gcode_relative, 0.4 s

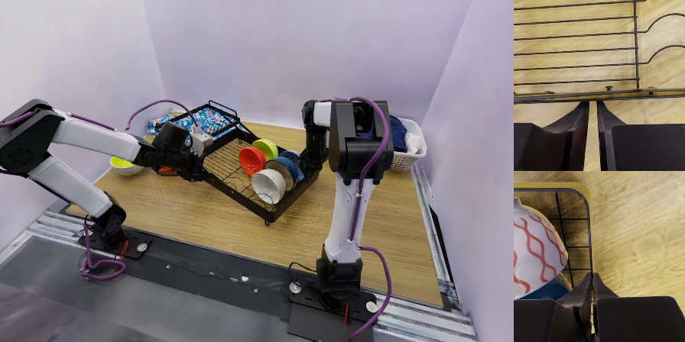R 342 -199 75, 25 -10 -96, -41 -91 -1, 2. L 280 161 52, 68 -32 -66, -45 -89 -3, 9. Camera -330 -207 652, 74 20 -65, 27 -96 0

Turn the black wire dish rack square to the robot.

T1 G91 G1 X-50.7 Y4.5 Z-0.7 A0.0 B-0.1 C-12.9 S0.0
T2 G91 G1 X33.1 Y-5.6 Z-0.8 A0.1 B-0.3 C0.5 S8.9
